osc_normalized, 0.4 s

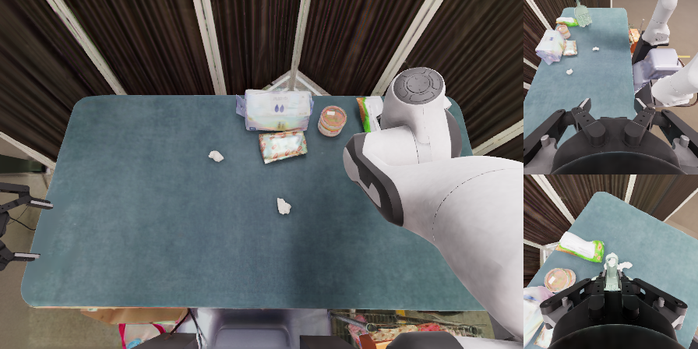R 594 -382 191, 20 -33 -92, -85 -52 0, 20. L 325 378 319, 1 -56 -83, -100 -3 0, 85. Camera 234 -36 850, 37 0 -93, 2 -100 0

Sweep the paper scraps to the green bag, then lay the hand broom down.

[0.025, 0.177, 0.055, 0.066, 0.033, -0.161, 1.00, 0.000, 0.000, 0.000, 0.000, 0.000, 0.000, -1.00]
